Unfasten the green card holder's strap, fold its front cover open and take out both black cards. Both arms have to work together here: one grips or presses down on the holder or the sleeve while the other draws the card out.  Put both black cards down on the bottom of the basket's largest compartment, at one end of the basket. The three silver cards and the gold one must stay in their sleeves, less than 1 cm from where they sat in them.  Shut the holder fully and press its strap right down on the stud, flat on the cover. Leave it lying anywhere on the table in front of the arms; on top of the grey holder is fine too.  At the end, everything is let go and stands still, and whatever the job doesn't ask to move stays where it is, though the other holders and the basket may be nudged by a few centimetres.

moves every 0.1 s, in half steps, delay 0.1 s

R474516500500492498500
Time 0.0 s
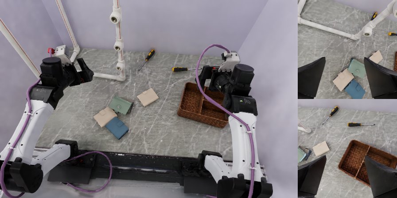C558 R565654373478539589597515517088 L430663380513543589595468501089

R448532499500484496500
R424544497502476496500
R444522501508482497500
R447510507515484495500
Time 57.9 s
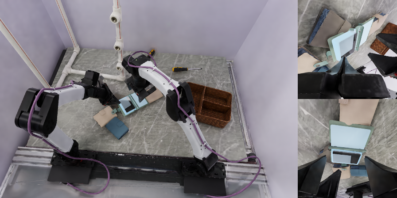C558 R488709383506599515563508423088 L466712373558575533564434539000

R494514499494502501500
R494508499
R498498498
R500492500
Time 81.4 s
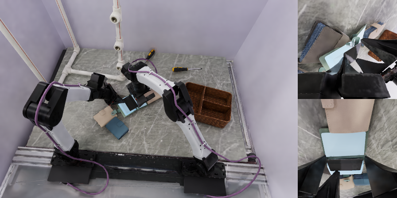C558 R488720382511599513553505416088 L471718378557573538561431540000

R496506500500502502490 L493512493
R496506498498502502493 L493512491
R496506498 L493510493
R496506498 L493510493
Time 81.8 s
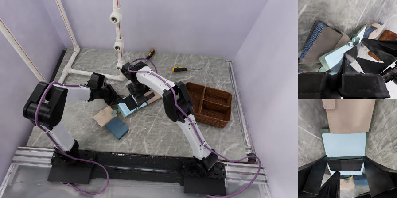C558 R488720382511598514553506416082 L471718378557573538561431540000

R496504498 L493510493
R496504498 L493510493
R496504498 L493510493
R496504500 L493510493
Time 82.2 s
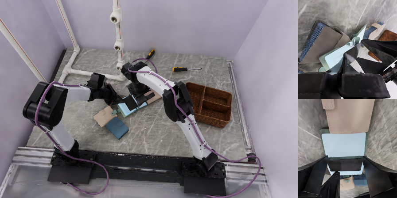C558 R489720382512598514553506416079 L471718378557573538561431540000

R496504498 L493510493
R496504498 L493510493
R494504497 L493510493
R496504500 L493510493
R496504500 L493510493
R496504500 L493510493
R496504500 L493510493
R496504500 L493510493
R496504500 L493510493
R496504500 L493510493
R496504500 L493510493
R496504500 L493510493
R496504500 L493510493
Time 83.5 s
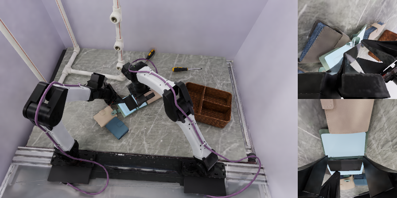C558 R489720382511599513553505415079 L471718378557573538561431540000

R496502500 L493510493
L493510493
L493510493
L493510493
L493510493
L493510493
L493510493
L493510493
R498500502502498500509 L493510493
R498500502502498500509 L493510493
R498500502502498500507 L493510493
R502496502 L493510493
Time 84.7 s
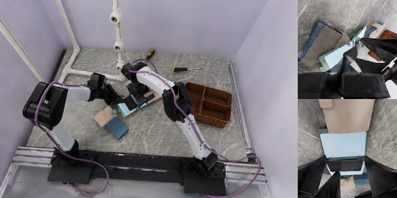C558 R487721381509599511552505415087 L471718378557573538561431540000

R516494506505500492500 L493510493
R525494510505502490500 L493510493
R525494512507502491500 L493510493
R523494510509502493500 L493510493
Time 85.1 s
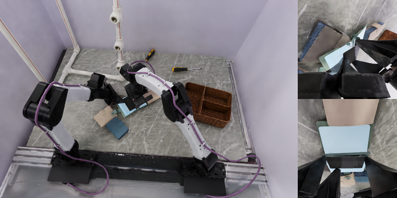C558 R484721380506599511553506415088 L471718378557573538561431540000

R517494510509500495500 L493510493
R512492505508500497500 L493510493
R500486502508500501500 L493510491
R494486497506500503500 L493510491
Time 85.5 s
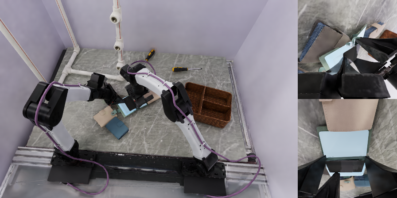C558 R486722381510599513553506415088 L471718378557573538561431540000

R496486498 L493510491
R496486498 L493510493
R496486498 L493510493
R496486498 L493510493
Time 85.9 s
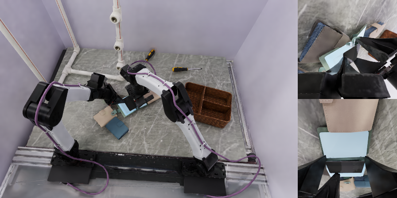C558 R487722381510599514553507416088 L471718378557573538561431540000

R496486498 L493510493
R494486497 L493510493
R494486499 L493510493
R494490499 L493510493
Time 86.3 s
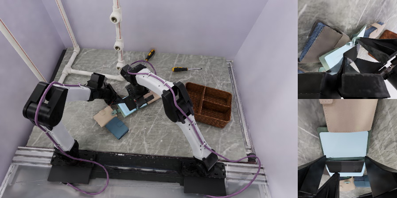C558 R487722381510598515553508416088 L471718378557573538561431540000

R496494498 L493510493
R496498498 L493510493
L493510493
L493510493
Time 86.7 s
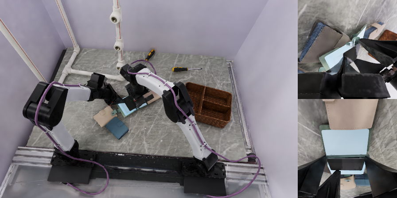C558 R486720381509598516553509416088 L471718378557573538561431540000

L493510493
L493510493
L493510493
R500500500498500500490 L493510491
R500500500498500500490 L493510491
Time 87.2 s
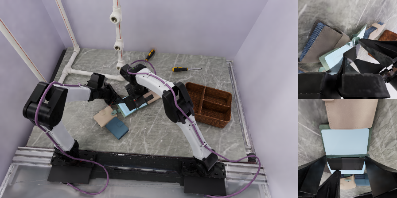C558 R486720381509598516553509416087 L471718378557573538561431540000

R500500500500500500493 L493510493
R500500502500500500494 L493510493
R500500502500500500494 L493510493
R500500502500500500494 L493510493
R500500500500500500504 L493510493
L493510493
L493510493
L493510493
L493510493
L493510493
L493510493
L493510493
L493510491
L493510491
L493510493
L493510493
L493510493
R511498509 L493510493
R523498516 L493510493
R534496523 L493510493
R542494526 L493510493
R555490533 L493510493
R568486541 L493512491
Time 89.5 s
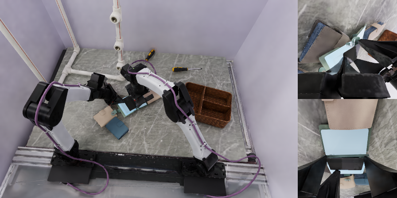C558 R486720381507599514553508416085 L471718378557573538561431540000

R578474546 L493512491
R580460546505502494500 L491512491
R571444539505502494500 L491512491
R559430532505500494500 L491512491
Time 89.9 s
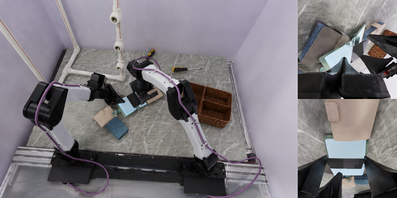C558 R493719386506599514552509415085 L471718378557573538561431540000

R538412520508496499500 L493510491
R529404511512494501500 L493510491
R532408501512490501500 L493510491
R536412501514488503500 L491510493
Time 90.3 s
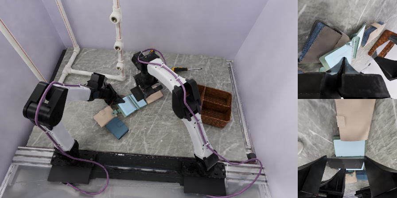C558 R497710390505598517551512415085 L471718378557573538561431540000

R544436502514474499500 L491510493
R552462499512462497500 L491510493
R557492493509450493500 L493510491
R555508495509444491500 L493510491
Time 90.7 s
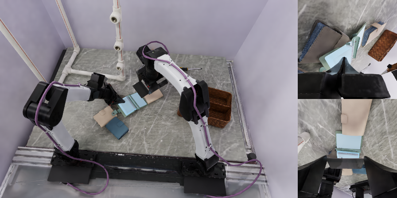C558 R502697388501597524560518422085 L471718378557573538561431540000

R548510501511438493500 L493510491
R544506500513436495500 L491510493
R542500502514436497500 L491510493
R542498502514436499500 L491510493
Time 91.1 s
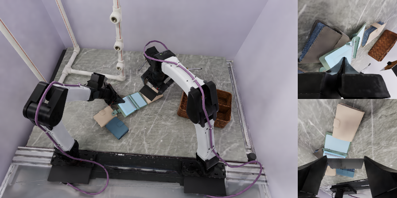C558 R510698386499597525578516440085 L471718378557573538561431540000

R542498502514434499500 L493510491
R542502502514434499500 L493510491
R540504500514434499500 L493510491
R540504500514434499500 L491510493
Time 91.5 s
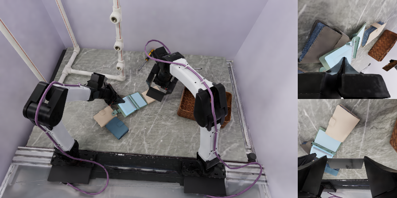C558 R517697385493596528592518464085 L471718378557573538561431540000

R538504500514434499500 L491510493
R540502500516434500500 L491510493
R540504498516434500500 L493510491
R540504498516434500500 L493510491
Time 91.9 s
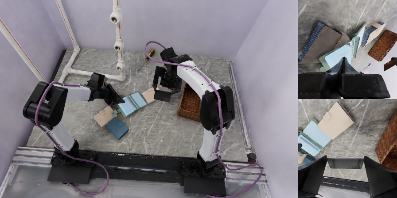C558 R524697383486595529598517491085 L471718378557573538561431540000

R538504498516432500500 L493510491
R538504500516432500500 L491510493
R538506498514432499500 L491510493
R541506496514432499500 L491510493
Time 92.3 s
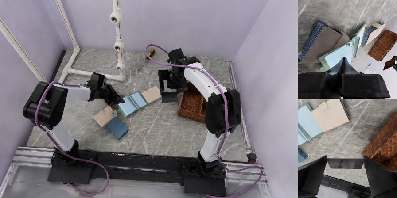C558 R530697381480594529598516515085 L471718378557573538561431540000

R541506494514432499500 L493510491
R539508490514432499500 L493510491
R539506490514432501500 L493510491
R539508488512432501500 L491510493
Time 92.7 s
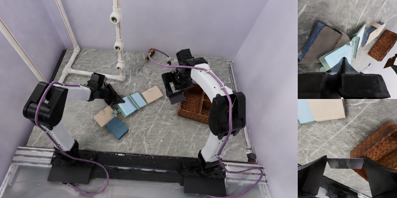C558 R537696381474593527590512542085 L471718378557573538561431540000

R540510484510432501500 L491510493
R540512478508432499500 L491510493
R539512474508432499500 L493510491
R539510474508432501500 L493510491
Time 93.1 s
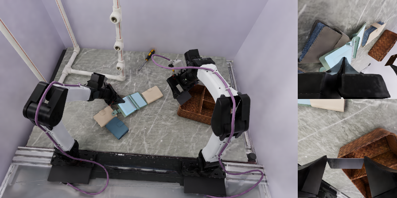C558 R545696380469592524573507568085 L471718378557573538561431540000

R535510475506436501500 L493510491
R530512477506440503500 L491510493
R522512478504448502500 L491510493
R512510481502462504500 L491510493
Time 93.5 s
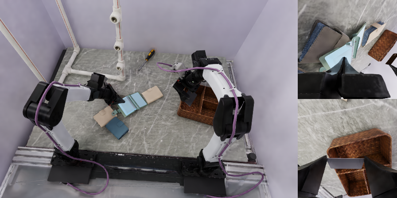C558 R551696378466592519553502585085 L471718378557573538561431540000

R508510483501468506500 L493510491
R508508483501470506500 L493512491
R510508483501470506500 L493510491
R512508483499470506500 L491510493
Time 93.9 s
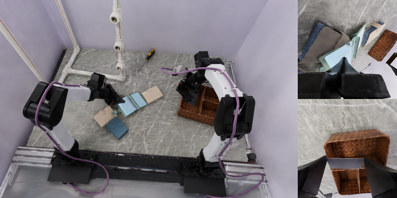C558 R553696377465592516542500591085 L471718378557573538561431540000

R510508483499470506500 L491510493
R505508486499478508500 L491510493
R499506490499484508500 L493510491
R495506491499490510500 L493510491
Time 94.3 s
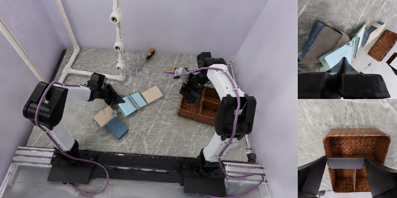C558 R556696376464593513531499595085 L471718378557573538561431540000

R493506493499492510500 L493510491
R493506493497494510500 L491510493
R493506493497496510500 L491510493
R495506493497496508500 L491510493
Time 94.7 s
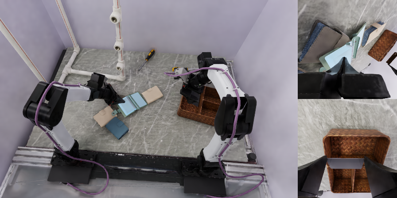C558 R556696376463592512528499596085 L471718378557573538561431540000

R495508493497498506500 L493510491
R497508494 L493510491
R499508494 L493510491
R500504498 L491510493
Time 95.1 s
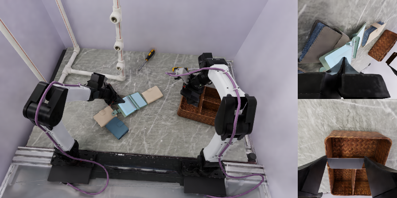C558 R555696375460591511527500596085 L471718378557573538561431540000

L491510493
L491512493
R511518513 L493510491
R522534526 L493510491
R522562524 L493510491
R514584523 L491510493
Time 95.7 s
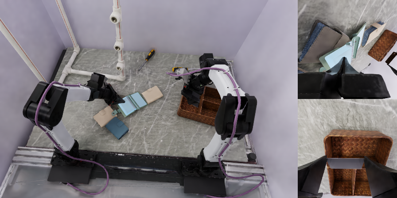C558 R557698376460591511528501596085 L471718378557573538561431540000

R502590516 L491510493
R498578522 L491510493
R497564528508500499500 L493510491
R497552528510500499500 L493510491
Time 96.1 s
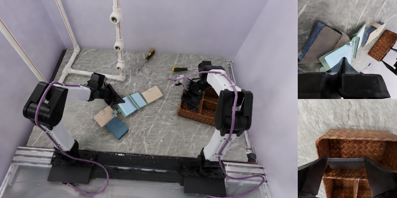C558 R558710375460591508528504596085 L471718378557573538561431540000

R498546526508500499500 L493510491
R498538522506500499500 L491510493
R498534520 L491510493
R496530516 L491510493
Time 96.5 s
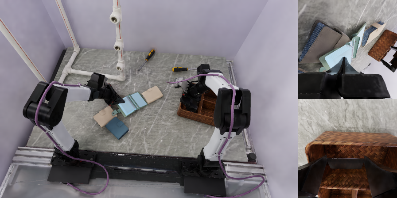C558 R558716376460591510528502596085 L471718378557573538561431540000

R497530514 L493510491
R497530512 L493510491
R497530512 L493510491
R497526510 L491510493
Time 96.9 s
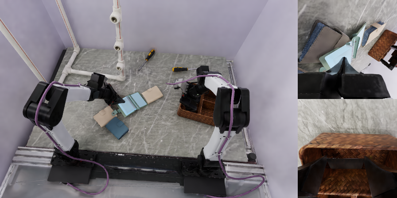C558 R558719377460591510528501596085 L471718378557573538561431540000

R497520512502500500514 L491510493
R497516510 L491510493
R497514510 L493510491
R497512508 L493510491
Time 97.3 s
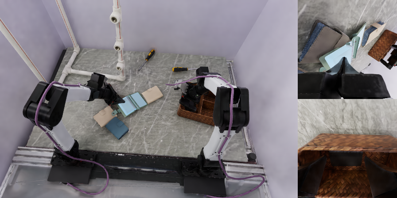C558 R558720377460591511528501596088 L471718378557573538561431540000

R497512508 L493510491
R497510506 L491510493
R497506506 L491510493
R498502504 L491510493
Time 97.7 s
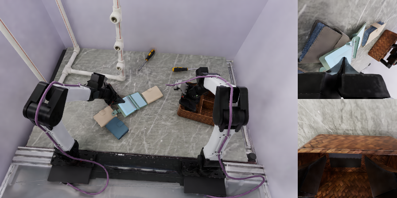C558 R558722378460591511528501596088 L471718378557573538561431540000

L493510491
L493510491
L493510491
L491510493
L491510493
L491510493
L493510491
L493510491
L493510491
L491510493
L491510493
R502468498 L491504491
R504438498 L491498489
R506410499 L491492489
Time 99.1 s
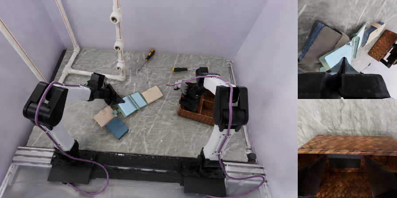C558 R558722378460591510528502596088 L471718378557573538561431540000

R504414504 L491492489
R504402500504502500500 L489484487
R503396494 L489476487
R503402494502504500500 L491474489
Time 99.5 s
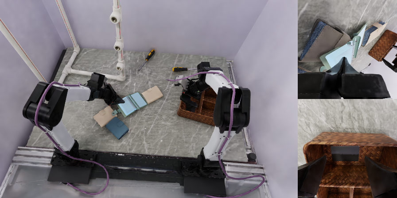C558 R558713378460591510528502596088 L470718377556574537561433541000

R486420497500520500500 L495464493
R471444493496536502500 L498454498
R456462494492550501500 L500448500506502497514
R447470503492556501500 L502442502509502493507
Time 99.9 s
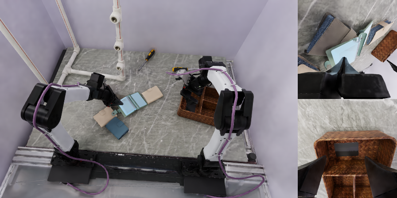C558 R556705378460591511537505593088 L468719374553578533564438545000

R449472511494560499500 L507440507513502489512
R452472518498564498500 L509444509513502487500
R454474520498566496500 L519436516520504482514
R454474522500566496500 L522430518524504478509
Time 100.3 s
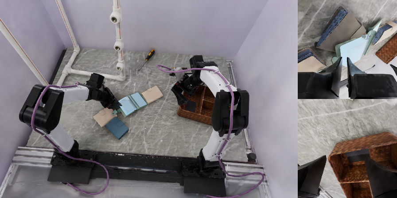C558 R547704377462592513558513580088 L466719371548582530566443549013

R454474524500566496500 L523428516524504476515
R453474526502568498500 L525428516524504476510
R453474528502568498500 L526428519525504474516
R451474531502568498500 L526428519525504474510
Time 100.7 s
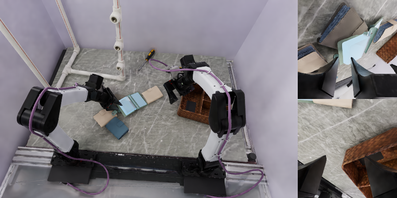C558 R540704376467593516576516563088 L465719370548582531566443549029

R450476535502568498500 L526428519525504474515
R450478539502566498500 L526428519525504474509
R450482537502566498500 L529430517525506472515
R450484535500568496500 L527432515523506472510
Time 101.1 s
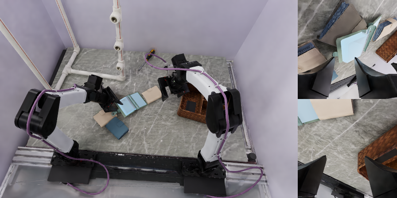C558 R531703377473594520592519535088 L465718369549581532566442548047

R449484533502568496500 L529434517523506474507
R449482533502568496500 L527436517520504476500
R451484527500568498500 L526438519518504476500
R453484526498568498500 L526438519518504476500
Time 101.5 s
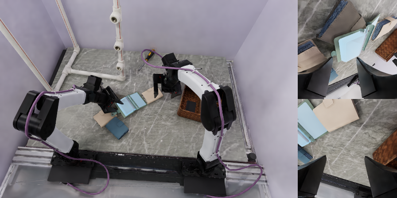C558 R522703379479595523598520508088 L465717368550580533565440547055

R456484524496568496500 L528438521518504476500
R456486522496568496500 L528438521518504476500
R456486518496566496500 L528440521518506476500
R458488514494566495500 L524450518516506479500
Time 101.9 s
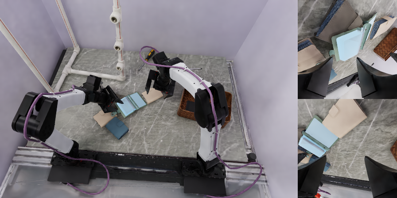C558 R513703381485596523596520479088 L465715369551578535564438545055

R458488514495566493500 L519466514512506483500
R458486516495566493500 L511480509505504488500
R458488514495566493500 L505490507503502494500
R461488512495566493500 L502496502
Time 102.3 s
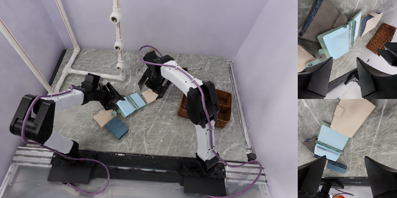C558 R504703382490597520586519452088 L468710370558572538559430540055

R463490510495566491500
R463490509495566491500
R465502505495562489500
R468510499493556489500
